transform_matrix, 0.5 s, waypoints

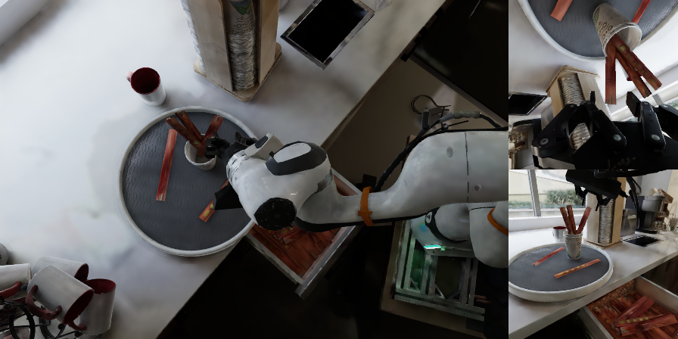R 663 -7 260, 45 -55 -70, 89 34 31, 49. Camera 524 262 1131, 6 -23 -97, -97 -26 0
matrix: -0.070 0.890 0.451 0.663 0.766 0.338 -0.547 -0.007 -0.639 0.307 -0.705 0.260; gripper: 0.049

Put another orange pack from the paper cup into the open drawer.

matrix: -0.062 0.885 0.462 0.710 0.781 0.331 -0.529 -0.041 -0.621 0.328 -0.712 0.193
